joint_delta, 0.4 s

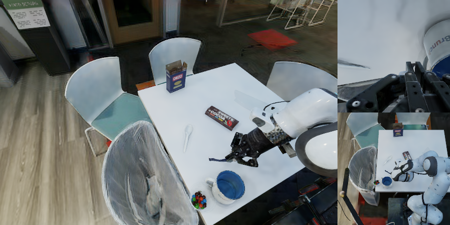R joints -35 34 51 -152 4 189 -70, 426 234 109, 15 44 -88, -95 31 -1, 9. Camera 286 562 672, 59 -29 -76, -43 -90 2

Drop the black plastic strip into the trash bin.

R879378308658471279686491
